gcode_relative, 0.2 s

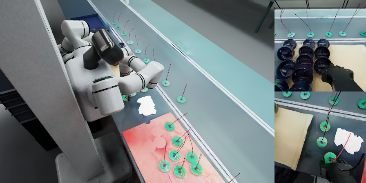R 170 73 56, 0 2 -100, 25 -97 -2, 56. L 245 435 36, 54 1 -84, 1 -100 0, 3. Camera -69 -610 869, 29 62 -73, 91 -42 0

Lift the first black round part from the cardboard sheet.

T1 G91 G1 X-15.0 Y34.0 Z-9.5 A0.1 B0.0 C0.0 S48.7
T2 G91 G1 X0.0 Y0.0 Z0.0 A0.0 B0.0 C0.0 S0.0
